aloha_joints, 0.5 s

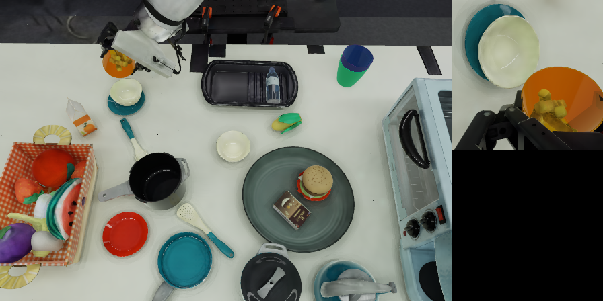R joints 7 22 -38 -140 -83 157 -121, 385 -323 92, -3 -65 -76, -10 -75 65, 76. Camera 972 -54 749, -45 0 -89, 1 100 0
[0.127, 0.388, -0.663, -2.448, -1.445, 2.734, -2.110, 0.86]

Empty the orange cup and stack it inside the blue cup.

[0.128, 0.446, -0.659, -2.407, -1.488, 2.715, -2.262, 0.41]
